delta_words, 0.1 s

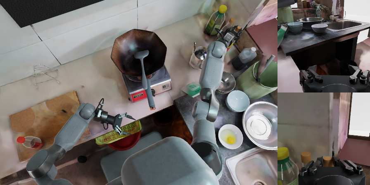R 625 1065 807, 64 28 71, 74 0 -67, 27. L -33 1204 213, 90 38 -21, -23 1 -97, 87. Camera 1312, 0 94 33, 100 0 0

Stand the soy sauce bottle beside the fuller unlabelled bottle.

R right 0 tipaway 0 close 27 L right 0 tipaway 0 open 2
